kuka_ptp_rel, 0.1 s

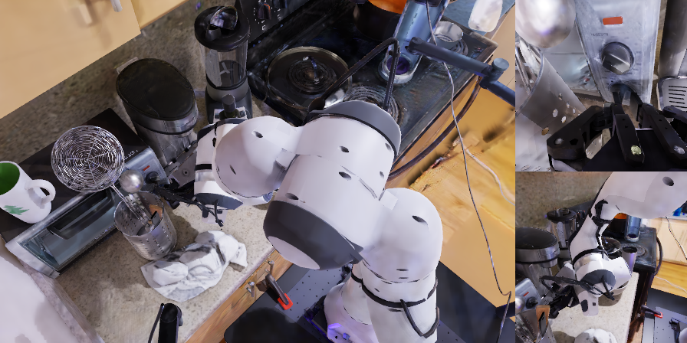R joints 44 17 -34 -141 150 143 43, 569 122 90, 76 37 -54, 25 -93 -28, 21. Camera 65 303 1013, 34 -37 -86, -73 -68 1

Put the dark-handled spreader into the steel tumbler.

PTP_REL {A1 0.01, A2 -1.67, A3 -0.38, A4 -1.06, A5 -0.43, A6 0.55, A7 -0.55}
GRIP(20.2)
